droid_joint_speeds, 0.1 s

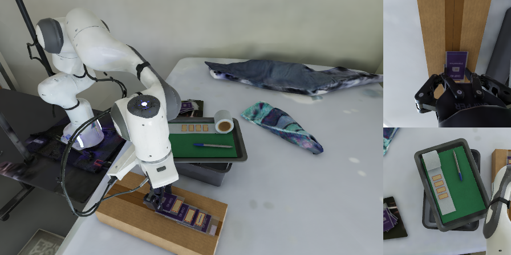R joints -12 26 -21 -93 12 120 -35, 603 -333 111, 4 0 -100, 5 100 0, 56. Camera 805 -671 714, -25 73 -64, 95 32 0

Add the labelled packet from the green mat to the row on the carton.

[0.00, -0.02, 0.00, -0.06, 0.03, 0.07, -0.01, 0.48]
